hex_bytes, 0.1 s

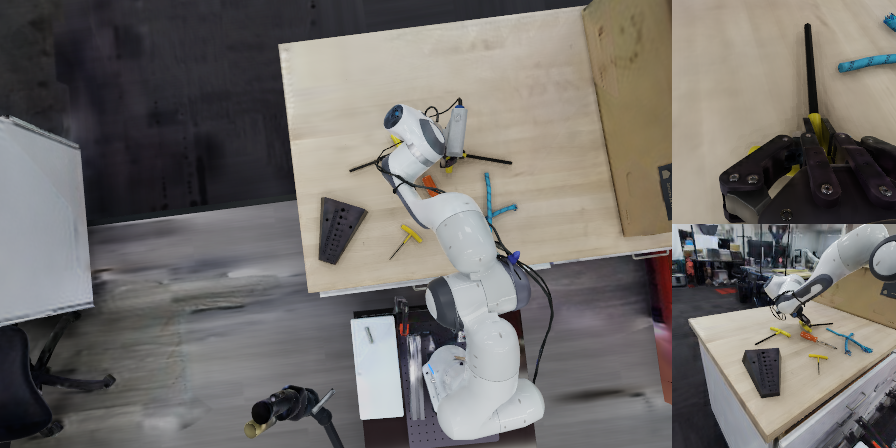R 393 1249 310, 72 68 -12, -16 1 -99, 15. Camera 1271, 0 100 7, 100 0 0

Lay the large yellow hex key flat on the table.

80C7FC80580680D802FF2
